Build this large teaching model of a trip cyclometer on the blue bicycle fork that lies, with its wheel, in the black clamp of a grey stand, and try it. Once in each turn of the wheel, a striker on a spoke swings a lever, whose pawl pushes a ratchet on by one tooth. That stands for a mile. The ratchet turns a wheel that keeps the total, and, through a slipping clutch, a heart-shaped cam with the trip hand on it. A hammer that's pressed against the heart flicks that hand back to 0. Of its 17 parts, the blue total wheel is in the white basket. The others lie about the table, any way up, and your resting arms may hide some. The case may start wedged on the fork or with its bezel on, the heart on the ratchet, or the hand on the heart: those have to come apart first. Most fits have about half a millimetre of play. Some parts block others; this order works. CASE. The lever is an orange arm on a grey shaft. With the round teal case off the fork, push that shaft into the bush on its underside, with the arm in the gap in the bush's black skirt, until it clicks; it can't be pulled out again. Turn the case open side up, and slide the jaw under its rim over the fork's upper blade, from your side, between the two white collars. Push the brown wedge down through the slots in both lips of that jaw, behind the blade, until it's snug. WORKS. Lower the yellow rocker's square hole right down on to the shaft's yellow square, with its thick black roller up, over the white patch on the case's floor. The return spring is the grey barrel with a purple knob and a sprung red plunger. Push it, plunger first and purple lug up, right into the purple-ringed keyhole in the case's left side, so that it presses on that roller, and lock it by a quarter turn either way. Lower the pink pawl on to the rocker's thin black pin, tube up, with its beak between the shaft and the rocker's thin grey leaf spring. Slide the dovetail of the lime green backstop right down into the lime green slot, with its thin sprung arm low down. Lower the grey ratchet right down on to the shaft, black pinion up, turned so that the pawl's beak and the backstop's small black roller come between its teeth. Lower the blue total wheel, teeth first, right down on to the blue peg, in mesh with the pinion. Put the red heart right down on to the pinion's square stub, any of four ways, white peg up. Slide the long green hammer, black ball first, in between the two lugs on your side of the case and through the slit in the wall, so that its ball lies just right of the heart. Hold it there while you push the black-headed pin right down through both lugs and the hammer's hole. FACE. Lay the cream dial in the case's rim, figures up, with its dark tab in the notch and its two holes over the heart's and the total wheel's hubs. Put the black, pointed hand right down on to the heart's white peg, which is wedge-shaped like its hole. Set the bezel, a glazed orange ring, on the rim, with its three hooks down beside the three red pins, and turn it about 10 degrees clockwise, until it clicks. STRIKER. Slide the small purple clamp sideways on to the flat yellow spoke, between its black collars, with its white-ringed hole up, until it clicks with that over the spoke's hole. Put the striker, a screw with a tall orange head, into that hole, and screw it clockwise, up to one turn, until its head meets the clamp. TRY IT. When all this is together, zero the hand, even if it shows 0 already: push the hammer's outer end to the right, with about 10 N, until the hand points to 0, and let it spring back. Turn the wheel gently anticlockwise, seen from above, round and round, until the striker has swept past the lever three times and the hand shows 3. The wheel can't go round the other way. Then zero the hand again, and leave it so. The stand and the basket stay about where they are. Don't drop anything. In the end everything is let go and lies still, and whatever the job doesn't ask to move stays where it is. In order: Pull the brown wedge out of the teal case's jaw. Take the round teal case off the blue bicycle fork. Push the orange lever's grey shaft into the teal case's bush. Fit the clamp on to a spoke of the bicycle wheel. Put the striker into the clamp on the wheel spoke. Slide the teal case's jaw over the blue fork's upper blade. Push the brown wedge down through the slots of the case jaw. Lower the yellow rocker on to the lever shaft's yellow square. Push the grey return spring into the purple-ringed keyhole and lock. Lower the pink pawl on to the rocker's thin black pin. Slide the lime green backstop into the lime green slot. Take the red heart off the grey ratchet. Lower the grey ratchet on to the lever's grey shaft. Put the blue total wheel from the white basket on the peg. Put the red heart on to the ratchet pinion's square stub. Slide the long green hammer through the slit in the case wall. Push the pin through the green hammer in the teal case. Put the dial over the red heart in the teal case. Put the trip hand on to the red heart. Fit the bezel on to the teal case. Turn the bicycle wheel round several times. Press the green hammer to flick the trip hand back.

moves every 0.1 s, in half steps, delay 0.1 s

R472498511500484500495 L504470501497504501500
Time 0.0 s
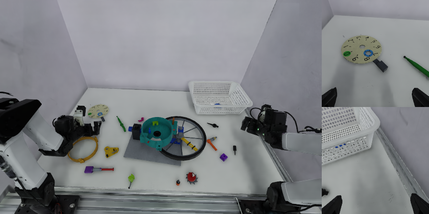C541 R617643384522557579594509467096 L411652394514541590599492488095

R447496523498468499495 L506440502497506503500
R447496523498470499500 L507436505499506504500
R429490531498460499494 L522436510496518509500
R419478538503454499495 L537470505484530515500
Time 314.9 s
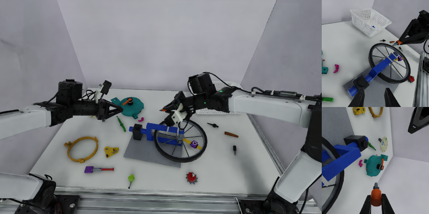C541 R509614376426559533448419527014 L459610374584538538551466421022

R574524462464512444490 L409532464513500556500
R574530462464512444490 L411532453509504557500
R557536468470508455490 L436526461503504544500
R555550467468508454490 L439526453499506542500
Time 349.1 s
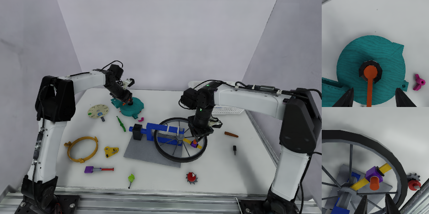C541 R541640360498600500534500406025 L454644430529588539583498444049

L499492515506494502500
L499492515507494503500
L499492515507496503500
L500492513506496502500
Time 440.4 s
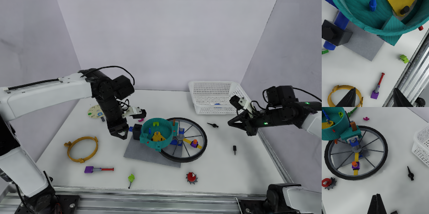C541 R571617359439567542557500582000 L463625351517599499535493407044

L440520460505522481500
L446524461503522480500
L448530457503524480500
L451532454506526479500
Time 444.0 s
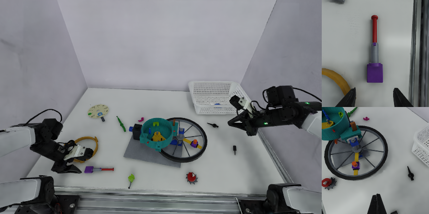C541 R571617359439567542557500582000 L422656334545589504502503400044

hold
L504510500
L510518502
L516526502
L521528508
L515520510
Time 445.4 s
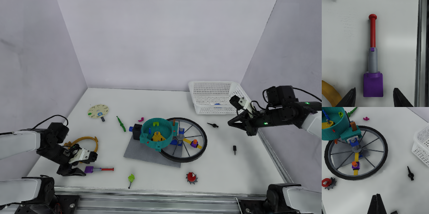C541 R571617359439567542557500582000 L425662333545589503502503400044

L509510505
L508510507
L506512507
L506512507
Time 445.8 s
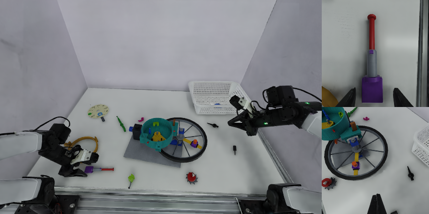C541 R571617359439567542557500582000 L426664333545589503502503400044

L507512505
L508510507
L506508507
L504506506
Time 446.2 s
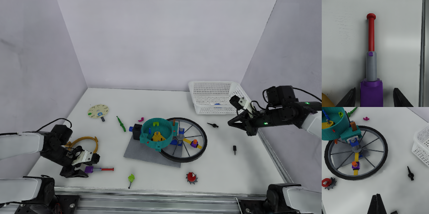C541 R571617359439567542557500582000 L426665333546589503502502400044

L502504505
L502502505
L502502505
L501502503
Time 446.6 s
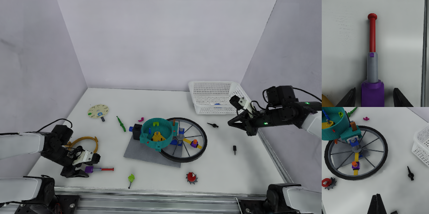C541 R571617359439567542557500582000 L427665333546589503502503400044

hold
hold
hold
hold
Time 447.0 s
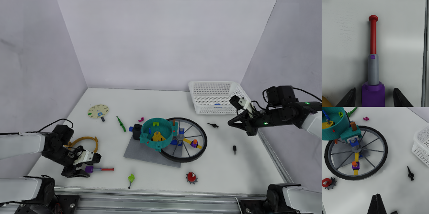C541 R571617359439567542557500582000 L427665334546589503503502400044

hold
L497502501501500503460
L497500501499500502460
L500500500499500502472
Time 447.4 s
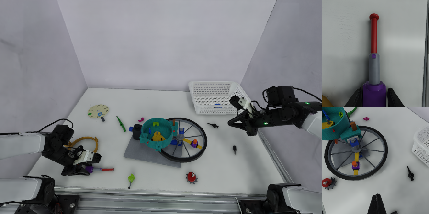C541 R571617359439567542557500582000 L427665334545589504503502400028

L500500500500500500474
L500500500500500500474
L498500499500500500474
hold
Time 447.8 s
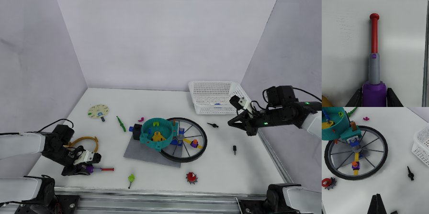C541 R571617359439567542557500582000 L427665334545589504503502400027

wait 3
L499468502
L501434503
L517406528501508498490
L533392553501512496490
L551402564495518496490
L563414566491520496490
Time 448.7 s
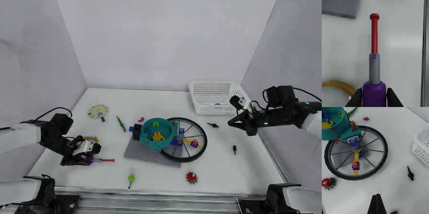C541 R571617359439567542557500582000 L429653341545589506499507400027

L567428560489518496490
L568434553492514493490
L562440545494512493490
L561448536492510493490
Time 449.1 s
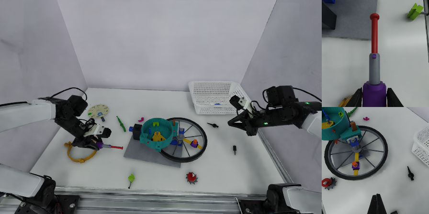C541 R571617359439567542557500582000 L439643353545589498488504401027

L561454531492510493490
L557458526493508491490
L551462519495508492490
L541468511495506492490
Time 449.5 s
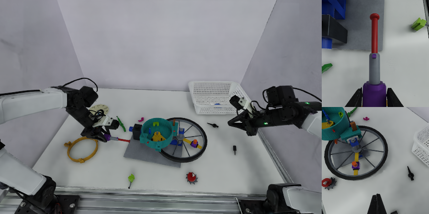C541 R571617359439567542557500582000 L445639358545589495483503402027

L539472504495504492490
L538474501495502492490
L539476500495502492490
L538476501495502492490
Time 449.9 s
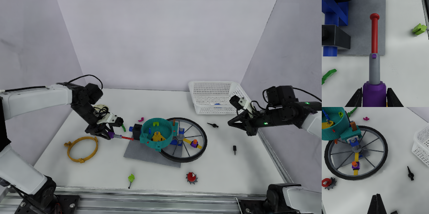C541 R571617359439567542557500582000 L449637359545589493481502402027

L536476501495502490490
L534478500497502490490
L532478499497500490490
L530478501497500490490
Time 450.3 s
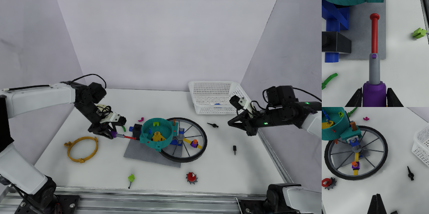C541 R571617359439567542557500582000 L452637360544589492480501402027

L525478501497500490490
L521480501497500492490
L519480501497500492490
L520480499497500490490
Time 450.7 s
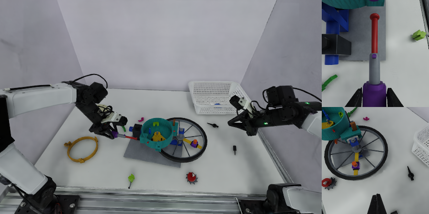C541 R571617359439567542557500582000 L453637360545589492480501402027

L518480498497502490490
L516482497497502492490
L511488498498502495490
L507494498
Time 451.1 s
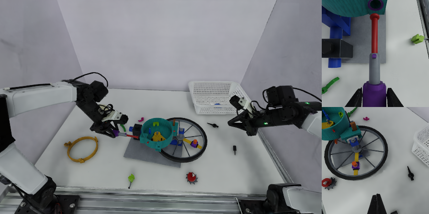C541 R571617359439567542557500582000 L455635360547588491479501402027

L501500496
hold
hold
hold
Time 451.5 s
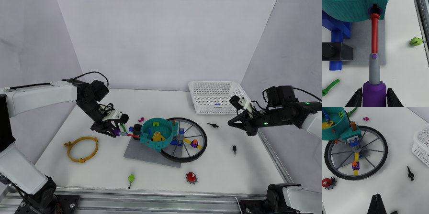C541 R571617359439567542557500582000 L455634360548587490479500402027

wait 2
L507502498
L516502497
L521502495
L522502498
L520500503503498499490
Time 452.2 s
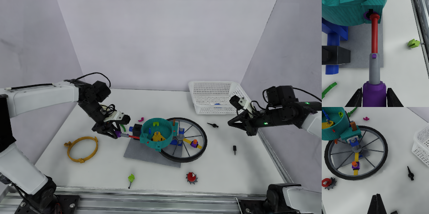C541 R571617359439567542557500582000 L457634358548587488478499402027

L521500506
L523500507505500498490
L525500507505500498490
L521500508507500498490
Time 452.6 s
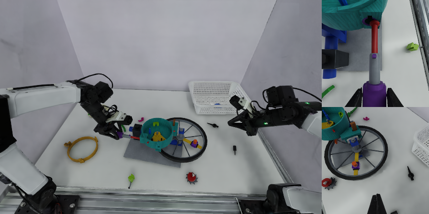C541 R571617359439567542557500582000 L460635357548587487479497402027

L515498510507500498490
L510496512508500497490
L508496514508500497490
L508498514508500497490
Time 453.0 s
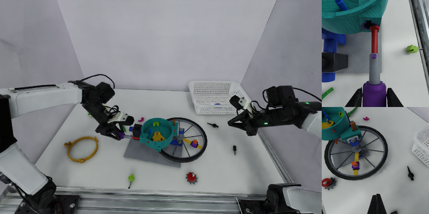C541 R571617359439567542557500582000 L461635357548587487479497402027

L508498514508500497490
L506498513507500498490
L507498511507500498490
L503498508
L502498505
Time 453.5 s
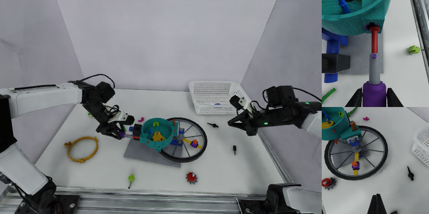C541 R571617359439567542557500582000 L461635358548587489479499402027

hold
L496500499
L494500498
L494500498
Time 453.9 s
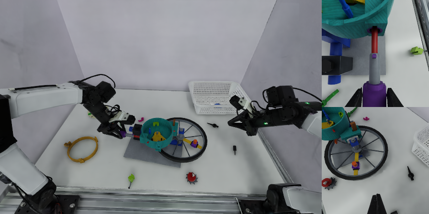C541 R571617359439567542557500582000 L462634358549587490479501402027

L494502498
L494502498
L494500498
L494500498
L494500498
L504500495
L513500494
L520500493
L526500493
L525498497
L525498497
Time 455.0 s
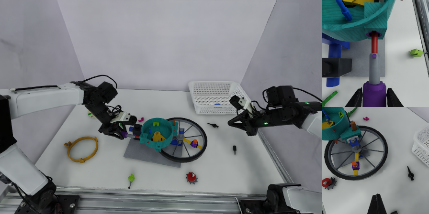C541 R571617359439567542557500582000 L464634357548587490480500402027

L525500497
L526502499
L521500501
L516502504
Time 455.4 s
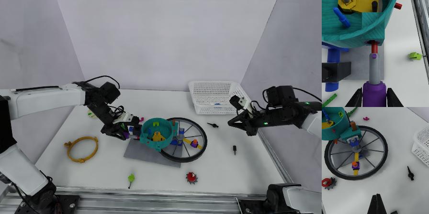C541 R571617359439567542557500582000 L467634356548587490480500402027

L511502504
L511502504
L511502504
L511502504
L509502504
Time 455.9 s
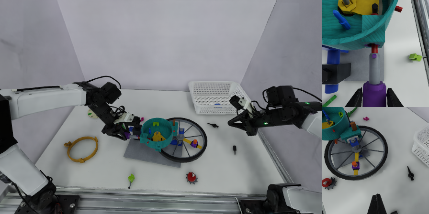C541 R571617359439567542557500582000 L467634356548587490480500402027

L507500505
L503498503
L503498503
hold
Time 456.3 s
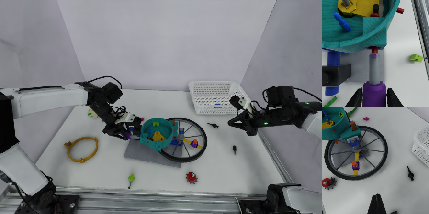C541 R571617359439567542557500582000 L468635357548587490480500402027

hold
hold
hold
hold
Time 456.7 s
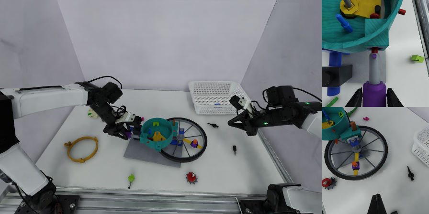C541 R571617359439567542557500582000 L468634357548587490480501402027

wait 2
L501500498499500502490
L501500498499500504490
L503500497
L506502496
L505504493
L504504495
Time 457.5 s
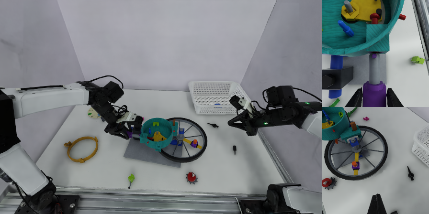C541 R571617359439567542557500582000 L470634357548587490479501402027

L506504496
L510502495
L512502496
L507502498
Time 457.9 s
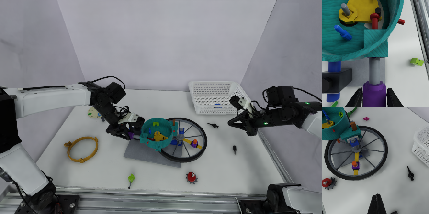C541 R571617359439567542557500582000 L471634356548587490479500402027

L504502500
hold
hold
hold
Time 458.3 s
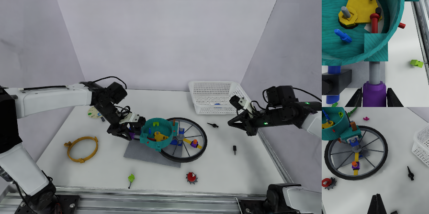C541 R571617359439567542557500582000 L472634356547587490479500402027

hold
L509502499
L518502496
L525502497
L527502495
L523502496
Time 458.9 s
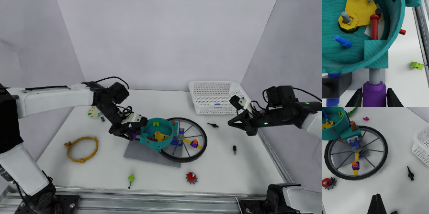C541 R571617359439567542557500582000 L474634356547588490479500402027

L523502496
L522504498
L523504496
L518504498
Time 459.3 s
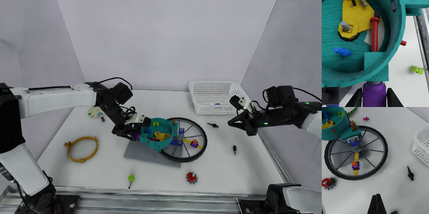C541 R571617359439567542557500582000 L477634355547588490480499402027

L511504498
L506504500
L504502500
L504502500
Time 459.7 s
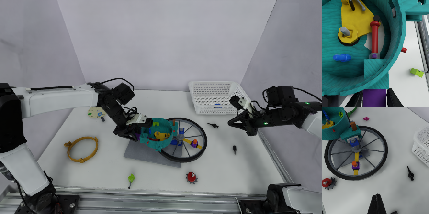C541 R571617359439567542557500582000 L479634355547588490480499402027

L504502500
L504502500
L504502500
L504502501
L504502501
L504502501
L504502501
L504502501
L504502501
L504502501517500496490
L503502503533500493490
L502502505547500490490
L502500505554498488490
L502500505554498488490
